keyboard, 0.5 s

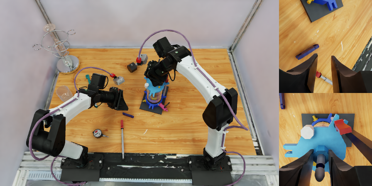R 60 765 508, -49 86 15, 29 0 96, 26. L -89 857 420, 79 59 19, 57 -57 -59, 21. Camera 962, -2 86 50, 100 2 0

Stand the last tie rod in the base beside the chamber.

R> x26 L> a17 f4 s61 k18 q18 j21
